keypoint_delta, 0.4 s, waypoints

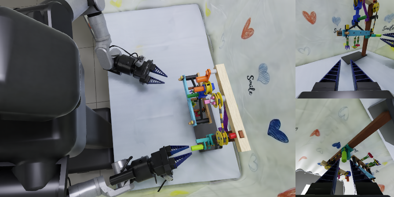R 157 767 2, 94 -15 30, -11 71 70, 34. L 75 821 328, 92 -7 -38, -39 0 -92, 33. Camera 970, 0 96 27, 100 0 0

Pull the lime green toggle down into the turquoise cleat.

R478504494500496497499502504 L500500500498500496502500504
